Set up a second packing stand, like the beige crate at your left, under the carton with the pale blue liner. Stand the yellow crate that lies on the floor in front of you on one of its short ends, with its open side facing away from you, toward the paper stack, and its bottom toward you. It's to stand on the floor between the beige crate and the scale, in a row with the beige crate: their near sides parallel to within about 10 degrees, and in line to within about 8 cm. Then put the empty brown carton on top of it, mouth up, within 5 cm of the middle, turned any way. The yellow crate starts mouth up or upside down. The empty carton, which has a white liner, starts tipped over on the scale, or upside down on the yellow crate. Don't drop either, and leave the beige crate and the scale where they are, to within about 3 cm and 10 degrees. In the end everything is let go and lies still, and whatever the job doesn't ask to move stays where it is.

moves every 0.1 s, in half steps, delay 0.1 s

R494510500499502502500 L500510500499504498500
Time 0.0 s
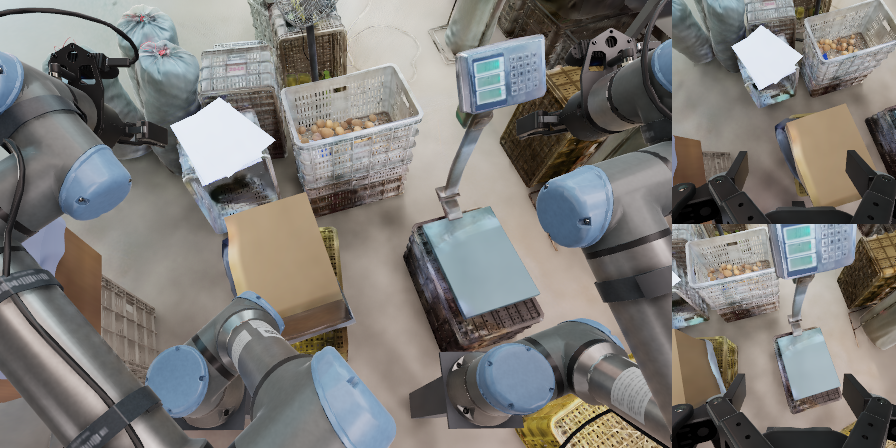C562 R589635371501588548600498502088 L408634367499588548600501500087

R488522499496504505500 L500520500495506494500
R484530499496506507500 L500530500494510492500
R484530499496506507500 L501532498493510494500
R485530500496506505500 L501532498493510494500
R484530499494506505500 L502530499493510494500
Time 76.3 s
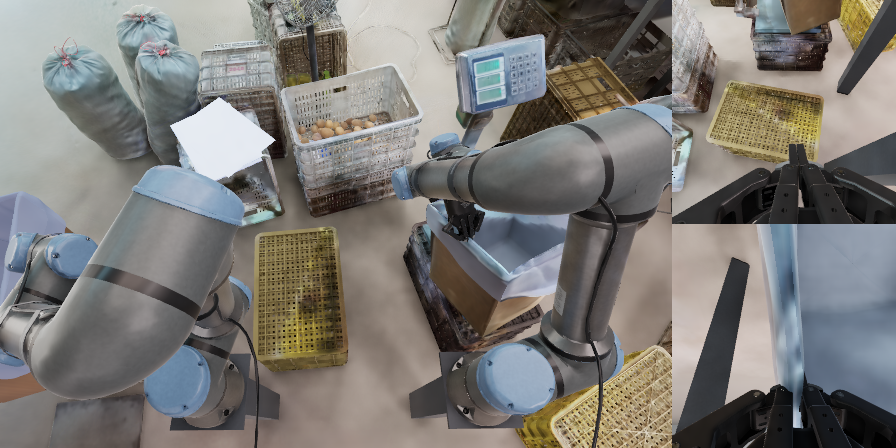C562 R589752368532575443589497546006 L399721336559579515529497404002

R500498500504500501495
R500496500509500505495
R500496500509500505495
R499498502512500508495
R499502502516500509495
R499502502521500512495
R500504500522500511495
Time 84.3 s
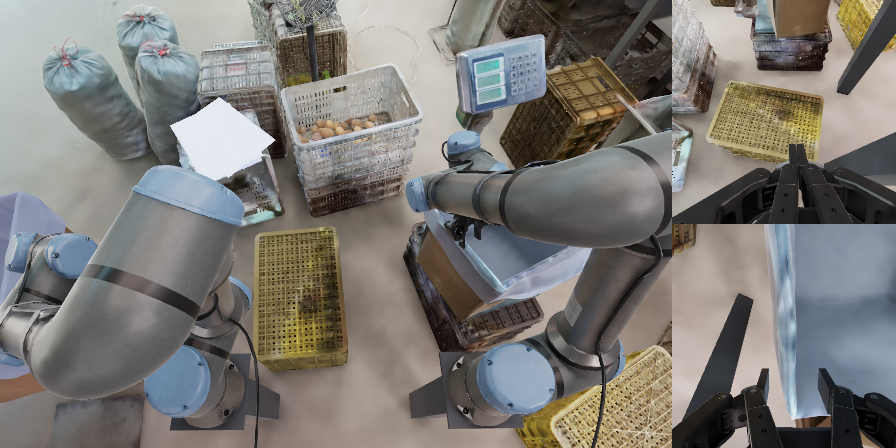C562 R588747369523589460588498547048 L399721336559579515529497404002

R490490499502502501500 L500522508
R488494499 L500532513496504499499
R488496497502502499500 L499530512496502499499
R488496499 L503532511494504498499
R486496498502502499500 L501532511
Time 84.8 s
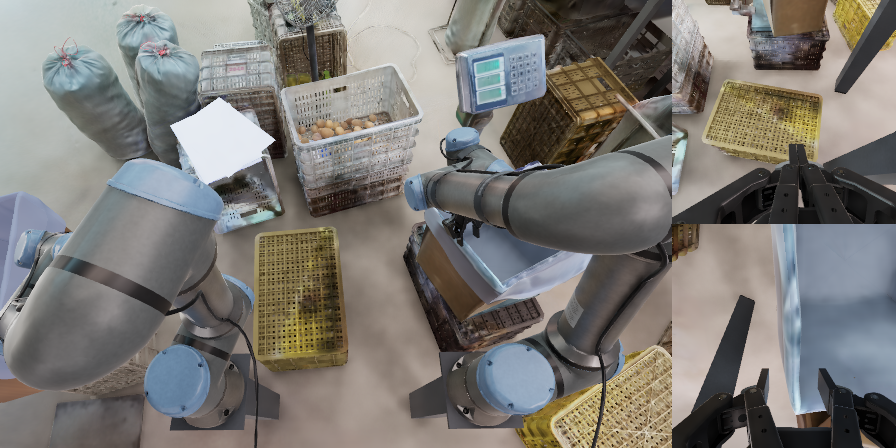C562 R586744369523589461589497546048 L399726338560579512527495404002

R488496499 L500532513496504499499
R488496497502504499500 L500530513
R488498497502504499500 L503530511497504497499
R486500498504506499500 L499530512
R484502499504506499500 L501532511496504499499
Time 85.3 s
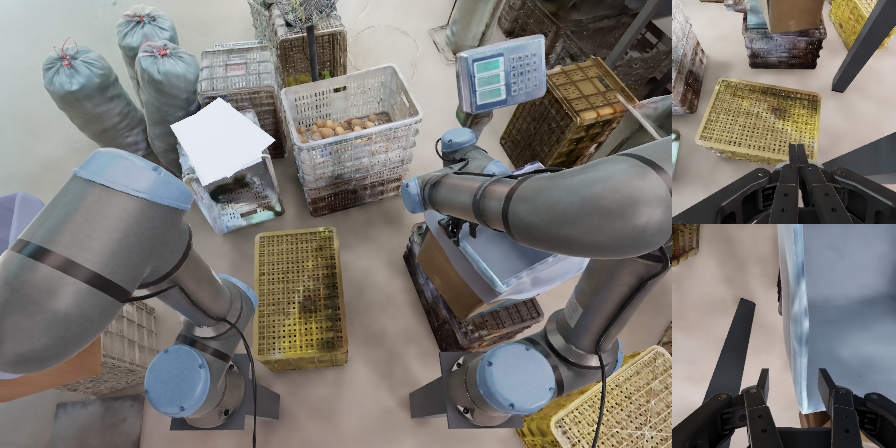C562 R583744369523589462590495543048 L399733341562578509524492403002

R484502499505506497500 L499530512
R486502498505506497500 L500530513496504499499
R485502500505504497500 L499530512
R485504500504506499500 L499532512
R484504499504504499500 L499530512498502499499
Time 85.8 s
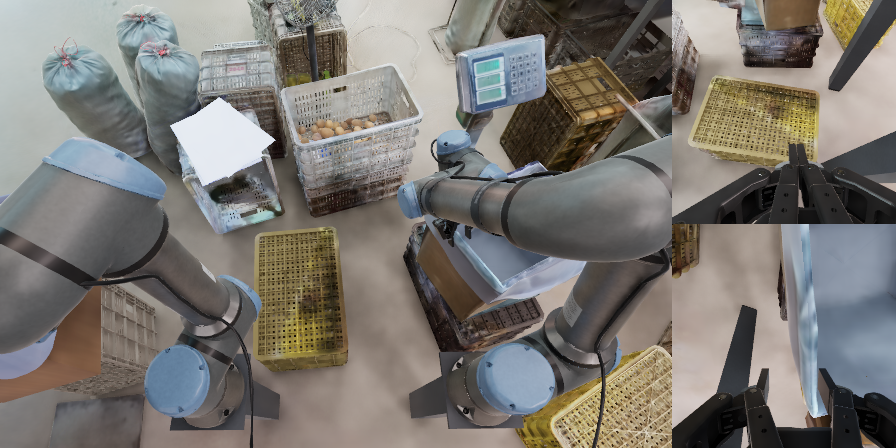C562 R580744369523591464592492539048 L399740344562578506522490403002

R486506498504508499495 L501530511
R485508500507508498495 L501530511496504499499
R483510501507510498500 L501532511
R483512501505508497500 L500532513496504499499
R483512501505508497500 L499532512
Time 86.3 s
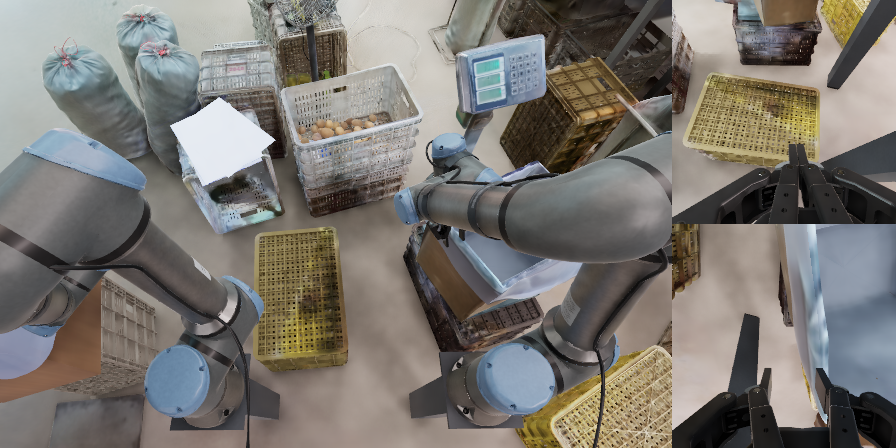C562 R576746369522592467594490533043 L399747346563578503520488403002

R484512499505508497500 L499532512
R484512499507508498500 L501532511498502499499
R484512499505508497500 L500530513
R484514499504510499493 L500530513496504499499
R481518501504510499493 L499530510
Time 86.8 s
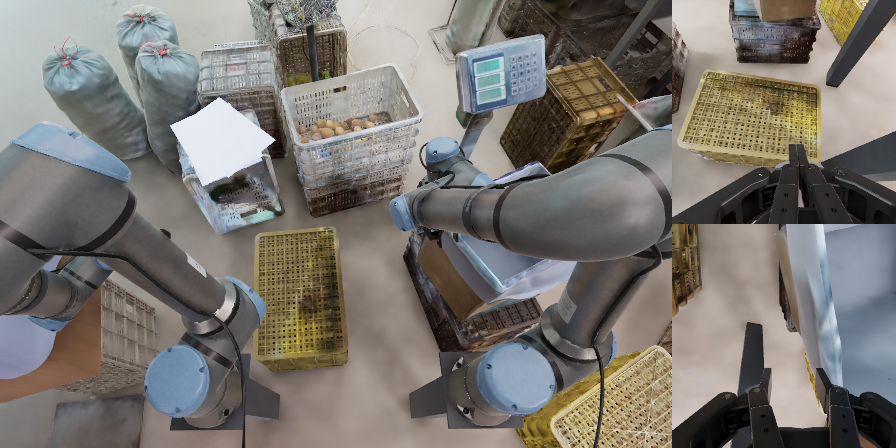C562 R572748370522593470595486527043 L400754348564577500518486403002

R481520501504512499493 L499532512
R481520501505512497500 L499532510498502501499
R483520501504512499500 L499532512
R483520501504510499500 L501532511
R482520503504510499500 L499532512498502499499
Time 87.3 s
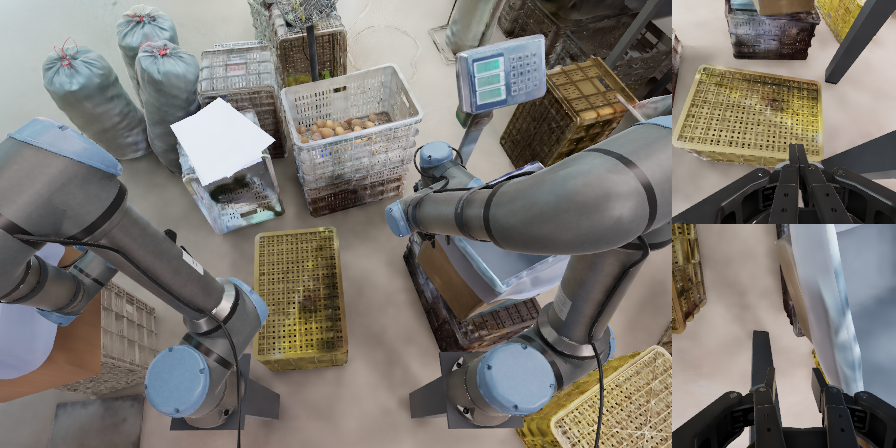C562 R568752371520594472597485518036 L400761351563577498516484403002

R485516502505510497500 L501526511
R483520501504510499494 L499526510
R483524501502510499494 L500528508498502499499
R480528503502512501494 L499532512
R480528503502514501500 L500532513
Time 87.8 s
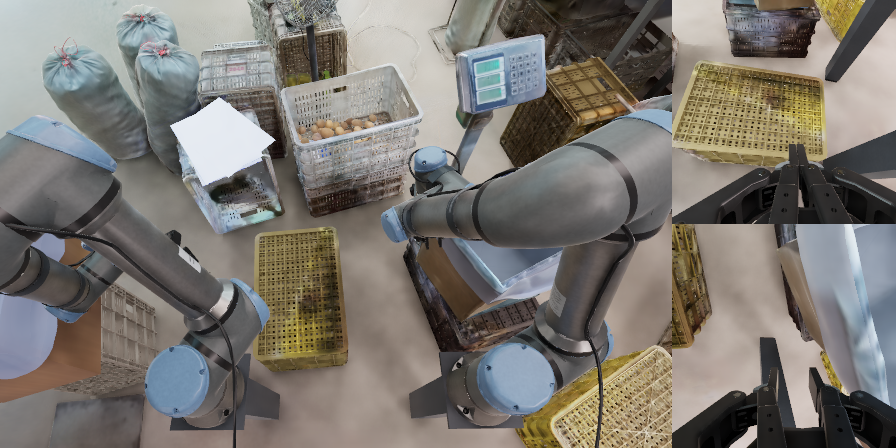C562 R564756371518595474598484509031 L400767353564577496515483403002

R480526505504514501500 L501532511498502501499
R479526502504514499500 L500532513
R480524503504512499500 L499530512
R481526501502512501494 L499528510498502499499
R482528503502512501494 L501528511
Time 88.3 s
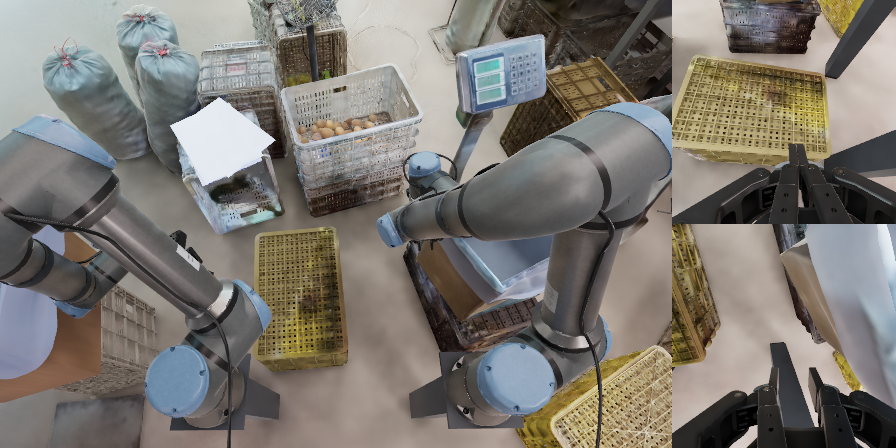C562 R559762372515596475599484498030 L400774356564577494513481403002

R482530503502512501494 L501528511
R482528505504512501500 L500528508
R482528505501512502500 L499528510498502499499
R480528505501512502500 L499528510
R480530505501512502500 L501528511
